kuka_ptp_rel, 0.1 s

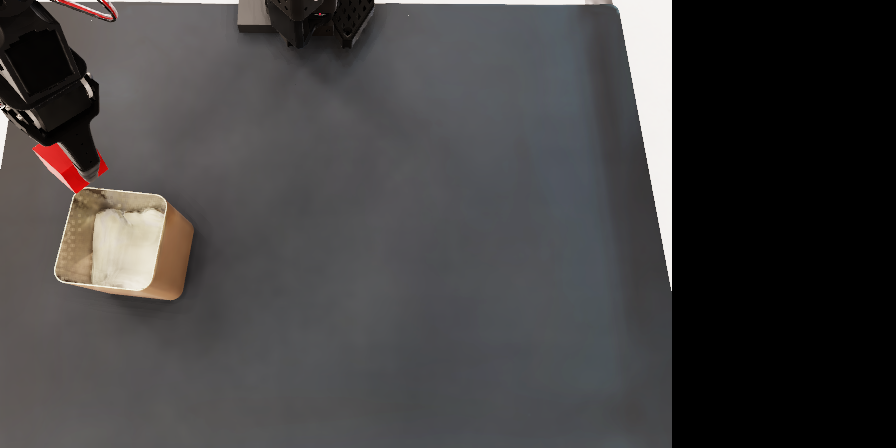R joints 46 12 -24 87 97, 177 180 121, 20 18 -96, 75 -66 3, 28. Camera -2 314 439, -3 -24 -97, -100 1 3

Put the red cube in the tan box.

PTP_REL {A1 -1.57, A2 1.67, A3 -1.85, A4 0.04, A5 -1.71}
GRIP(0.0)
